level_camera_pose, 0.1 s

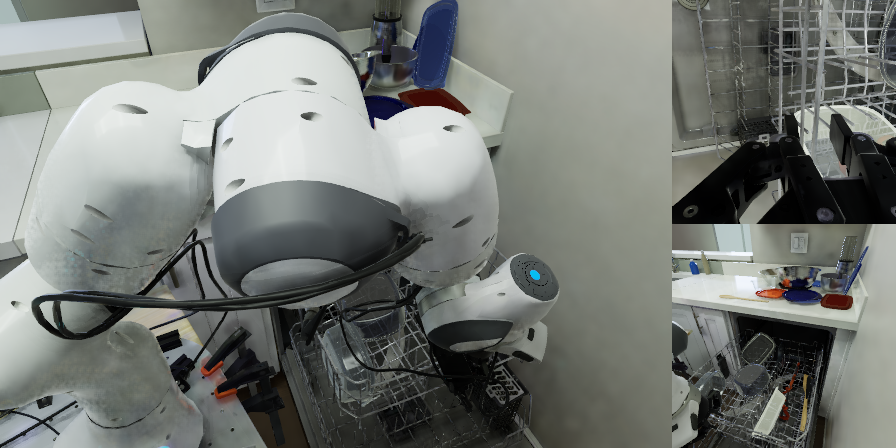R 221 736 477, -8 96 28, -36 -29 89, 30. Camera 547, -1 64 77, 100 1 0
R555684369492596528464471589030

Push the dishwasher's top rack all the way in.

R555691373485591539468458585030
